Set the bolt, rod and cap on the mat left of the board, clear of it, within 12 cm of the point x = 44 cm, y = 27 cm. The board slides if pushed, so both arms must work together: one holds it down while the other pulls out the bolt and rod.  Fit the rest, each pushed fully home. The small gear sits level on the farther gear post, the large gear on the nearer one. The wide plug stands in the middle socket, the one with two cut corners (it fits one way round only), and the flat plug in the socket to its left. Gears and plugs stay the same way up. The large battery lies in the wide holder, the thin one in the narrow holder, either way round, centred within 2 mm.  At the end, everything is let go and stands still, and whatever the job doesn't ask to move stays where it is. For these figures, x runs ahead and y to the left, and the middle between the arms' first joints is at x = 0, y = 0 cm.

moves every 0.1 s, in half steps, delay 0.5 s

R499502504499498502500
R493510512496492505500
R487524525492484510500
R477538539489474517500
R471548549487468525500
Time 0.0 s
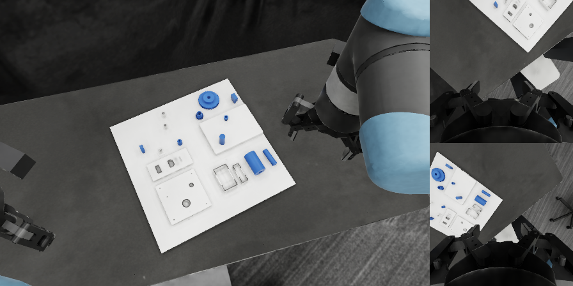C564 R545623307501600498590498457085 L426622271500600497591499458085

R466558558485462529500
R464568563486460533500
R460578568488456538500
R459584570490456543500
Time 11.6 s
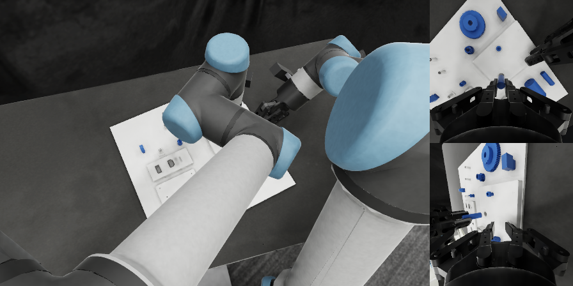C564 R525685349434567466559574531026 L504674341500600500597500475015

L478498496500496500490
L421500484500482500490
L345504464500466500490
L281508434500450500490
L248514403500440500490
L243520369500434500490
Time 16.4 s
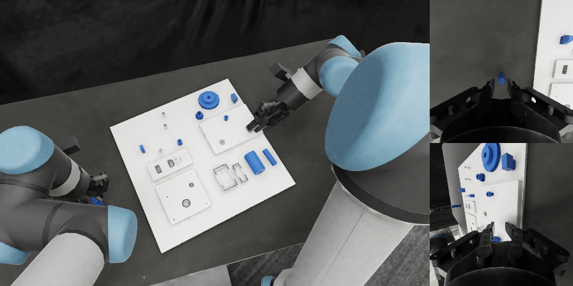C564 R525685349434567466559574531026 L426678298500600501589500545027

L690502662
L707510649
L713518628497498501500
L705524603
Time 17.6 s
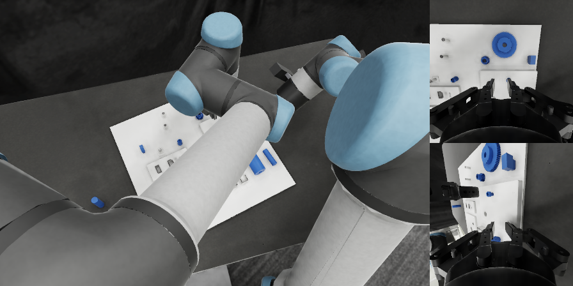C564 R525685349434567466559574531026 L506679359500600501589500545027

L501506498
hold
hold
hold
hold
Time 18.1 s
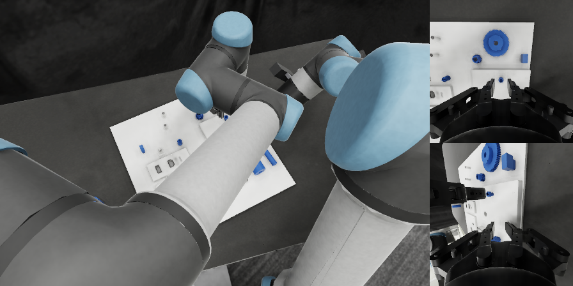C564 R525685349434567466559574531026 L507679359500600501589500546027

L501514498
L500536500
L500544500
L500530500
L498510499
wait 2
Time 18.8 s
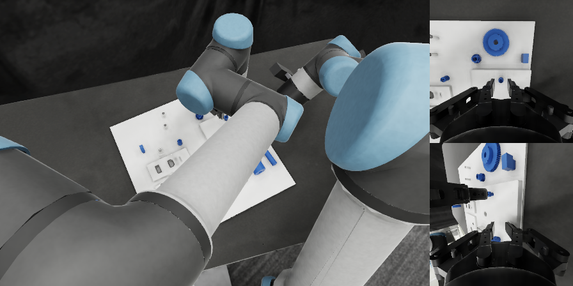C564 R525685349434567466559574531026 L507683359500600500589500546027

hold
L500500500500500500473
L500498500500500500473
L500498500500500500474
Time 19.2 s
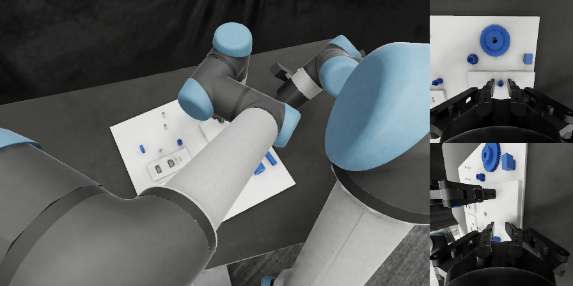C564 R525685349434567466559574531026 L507686359500600500589500546027

L500496500500500500489
L500494500500500500488
L500490500500500500488
L500478500
L499466502
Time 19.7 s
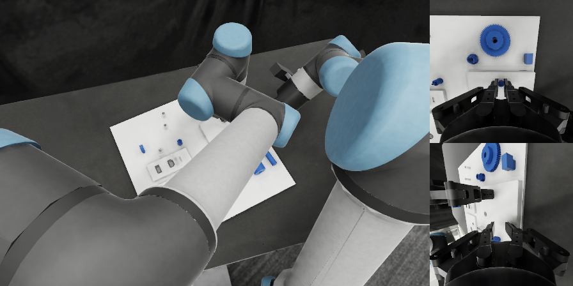C564 R525685349434567466559574531026 L507686359500600500589500546012

L499466502
L501476503
L501486503
L501488503
L501488503
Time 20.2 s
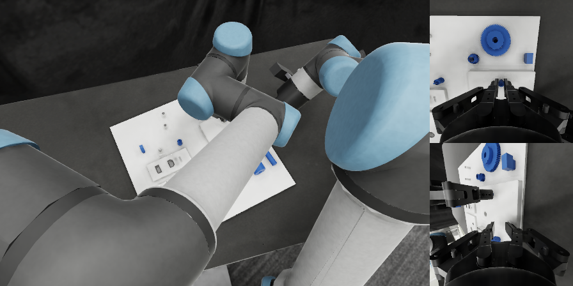C564 R525685349434567466559574531026 L507684358499600500589501545012

L501490503
L501492503
L501496503
hold
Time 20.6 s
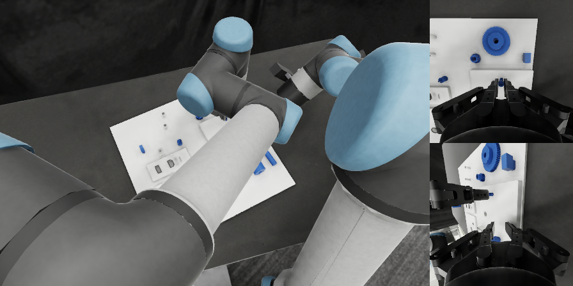C564 R525685349434567466559574531026 L507682358499600500589501545012

hold
hold
L484496498
L438490488
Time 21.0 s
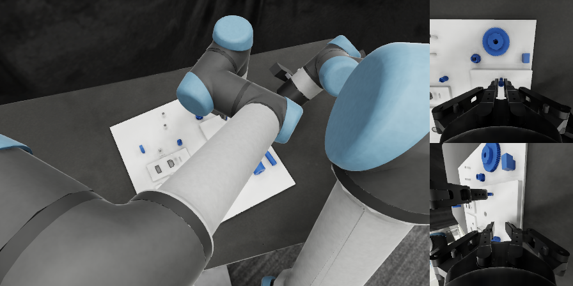C564 R525685349434567466559574531026 L507681359500600500589500545012

L374480471
L315474447
L279472418
L262476389
L264482364
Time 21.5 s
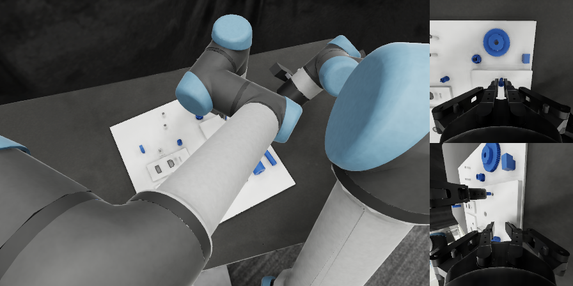C564 R525685349434567466559574531026 L504680358500600500589500545012

L281490347
L312500339
L349506348
L391508374
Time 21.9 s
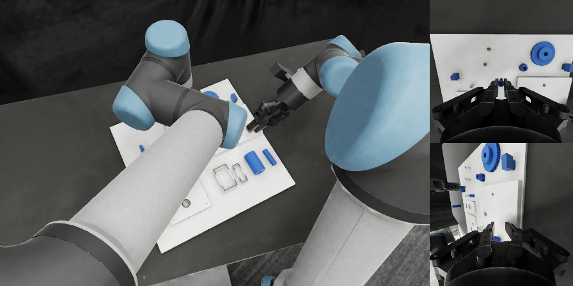C564 R525685349434567466559574531026 L466675345500600501589500546012

L436508419
L473506462
L495504490
L500504496
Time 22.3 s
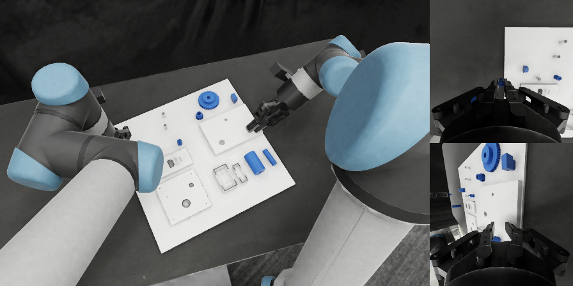C564 R525685349434567466559574531026 L430674317500600501589500546011

L501504496
L501504496
hold
hold
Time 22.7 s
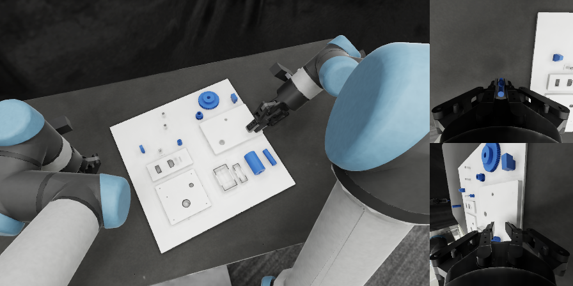C564 R525685349434567466559574531026 L422675307500600501589500546011

hold
L500504500
L500506500
L500516500
L500526500
L500522500
L500522500
L500522500
L500524500
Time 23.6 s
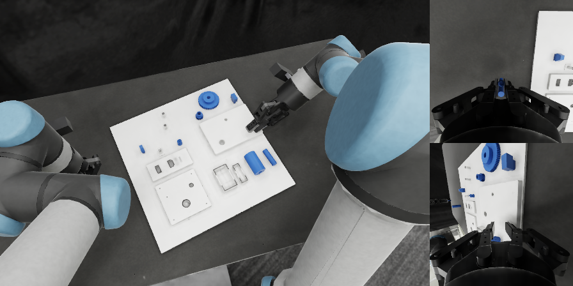C564 R525685349434567466559574531026 L422676307500600501589500546011

L501522498
L499520497
L501520498
L500518500
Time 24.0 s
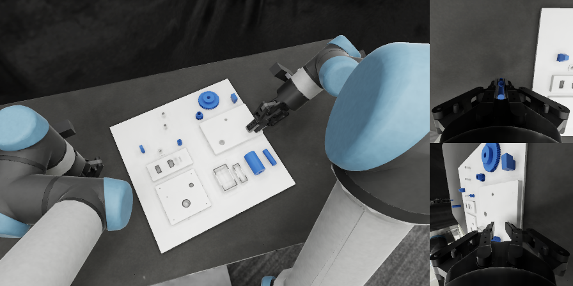C564 R525685349434567466559574531026 L422680307500600501589500546011

L500518500
L500516500
L500514500
L498514499
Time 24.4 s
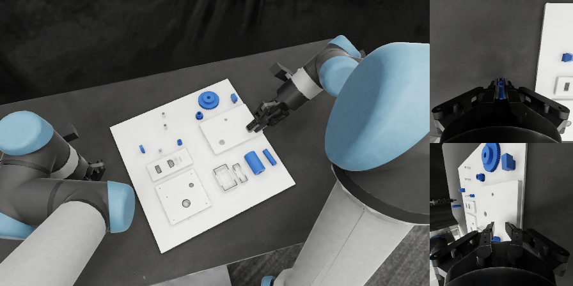C564 R525685349434567466559574531026 L422683307500600501589500546011

L498510499
L501508498
L501506498
L500506500
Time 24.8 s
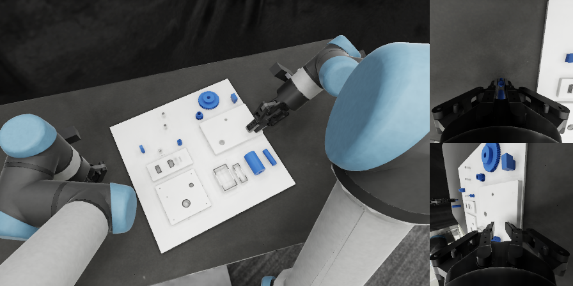C564 R525685349434567466559574531026 L422686307500600501589500545011

L500504500
L500502500500500500514
hold
L500502500500502500512
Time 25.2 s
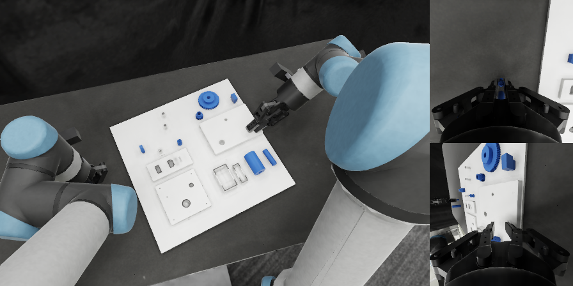C564 R525685349434567466559574531026 L422687307500600501589500545011

hold
hold
hold
L500488500500500500507
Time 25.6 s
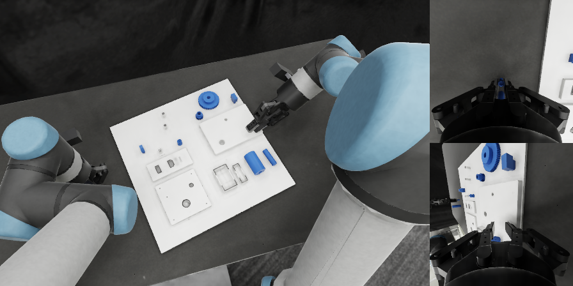C564 R525685349434567466559574531026 L422687307500600501589500545020

L500476500500500500507
L499470502500500500506
L499480502
L499490502
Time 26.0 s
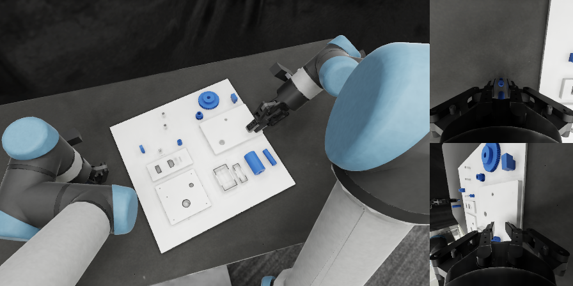C564 R525685349434567466559574531026 L422688307500600501589500545023

L499496502
L499496502
L499496502
hold
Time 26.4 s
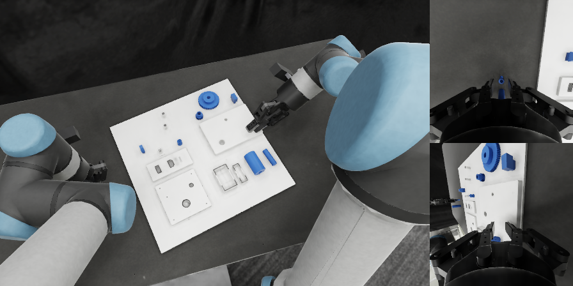C564 R525685349434567466559574531026 L422684306500600500589500545030

hold
L526496529
L592490591
L685486658
L756488680
L681496611
L667502579
L625504548
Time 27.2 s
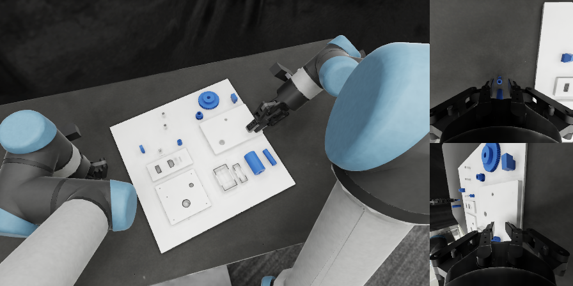C564 R525685349434567466559574531026 L427683312500600501589500545030

L604504541
L525504507
L501504498
L501504498
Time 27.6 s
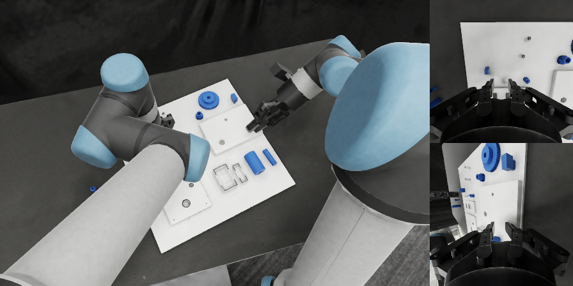C564 R525685349434567466559574531026 L462681336500600501589500545030

L501504498
L501504498
hold
hold
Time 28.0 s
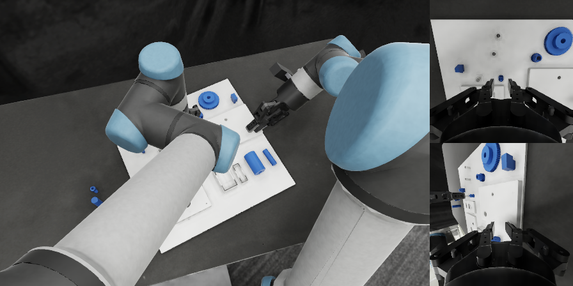C564 R525685349434567466559574531026 L475681341500600501589500545030

hold
L500520500
L500550500
L500562500
L499540497
L500512500
L500500500
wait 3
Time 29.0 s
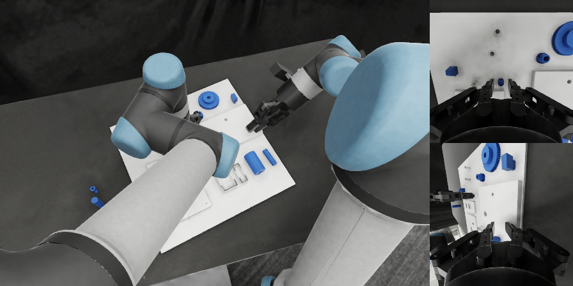C564 R525685349434567466559574531026 L475689341500600500589500545030

L500500500500498500470
L500498500500498500470
L500498500500500500472
L500496500500500500487
L500494500500500500488
L500490500500500500488
